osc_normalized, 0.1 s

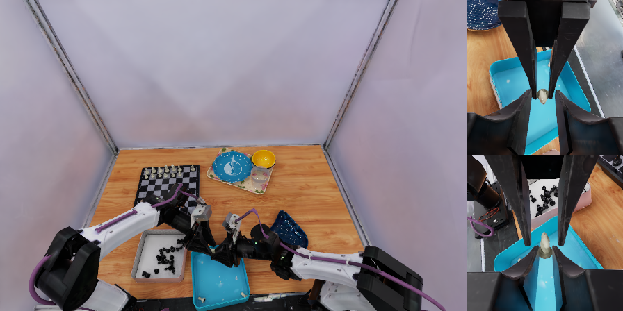R 143 24 132, 21 94 -27, 88 -31 -36, 17. L 156 36 155, -41 -86 -30, -89 29 36, 30. Camera -108 -16 886, 67 -4 -74, -4 -100 1

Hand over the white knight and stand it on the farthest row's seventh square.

[0.000, 0.000, 0.000, 0.000, 0.000, 0.000, 0.73, 0.000, 0.000, 0.000, 0.000, 0.000, 0.000, 0.36]
